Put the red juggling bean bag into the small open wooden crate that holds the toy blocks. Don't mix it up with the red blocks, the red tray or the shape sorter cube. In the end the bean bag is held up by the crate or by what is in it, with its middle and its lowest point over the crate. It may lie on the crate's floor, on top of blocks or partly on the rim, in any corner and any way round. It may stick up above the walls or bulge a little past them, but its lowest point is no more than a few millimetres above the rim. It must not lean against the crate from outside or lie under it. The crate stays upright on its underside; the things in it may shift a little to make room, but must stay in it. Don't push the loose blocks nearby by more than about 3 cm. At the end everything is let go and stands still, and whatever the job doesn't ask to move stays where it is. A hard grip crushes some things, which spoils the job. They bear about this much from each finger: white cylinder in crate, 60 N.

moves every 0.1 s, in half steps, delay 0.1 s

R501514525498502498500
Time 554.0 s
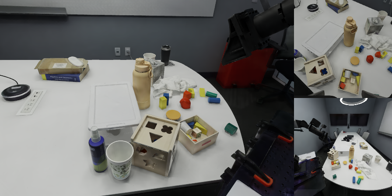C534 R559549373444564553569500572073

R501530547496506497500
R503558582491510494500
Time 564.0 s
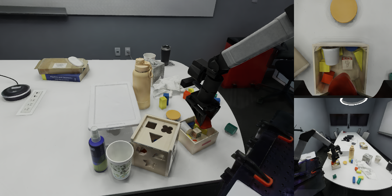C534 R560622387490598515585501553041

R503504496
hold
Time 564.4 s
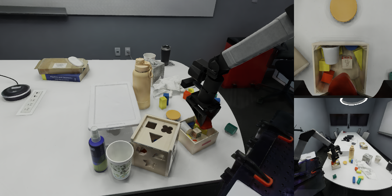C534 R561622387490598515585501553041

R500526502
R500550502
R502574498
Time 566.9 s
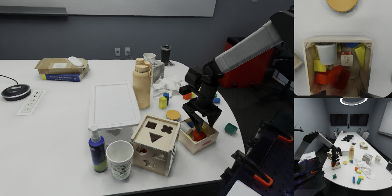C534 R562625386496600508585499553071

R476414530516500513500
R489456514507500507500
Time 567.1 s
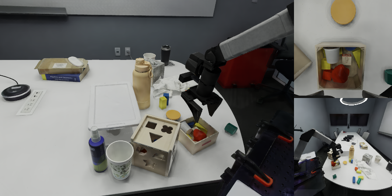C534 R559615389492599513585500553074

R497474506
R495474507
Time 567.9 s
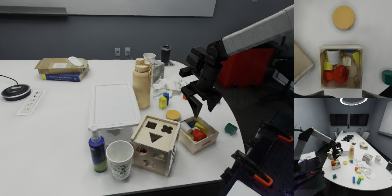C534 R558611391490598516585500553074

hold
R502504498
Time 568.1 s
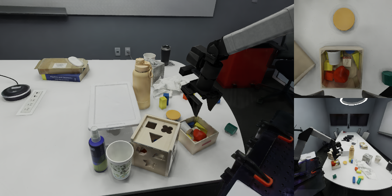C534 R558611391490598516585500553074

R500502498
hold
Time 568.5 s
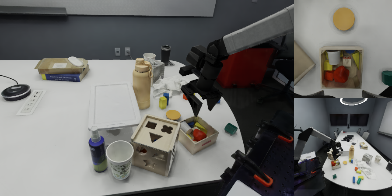C534 R558611391490598516585500553074

hold
hold
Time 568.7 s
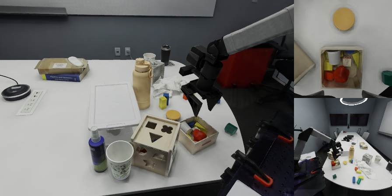C534 R558611391490598516585500553074

hold
hold
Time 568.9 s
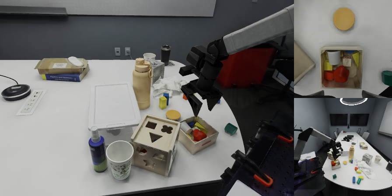C534 R558611391490598516585500553074

hold
hold
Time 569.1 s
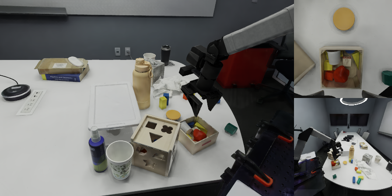C534 R558611391490598516585500553074

done
